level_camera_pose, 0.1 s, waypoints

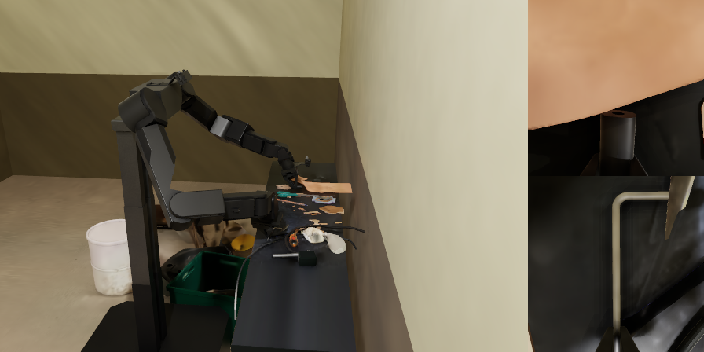R 18 789 1547, 9 94 32, 96 0 -27, 4. L 140 784 2025, 33 94 -4, -9 -1 -100, 15. Camera 803, 0 34 94, 100 0 0
R505697637509594532596500473004 L535696756533594496491499400015

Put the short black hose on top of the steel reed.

R504687638509594533596500473000 L532686756534594497490500401009
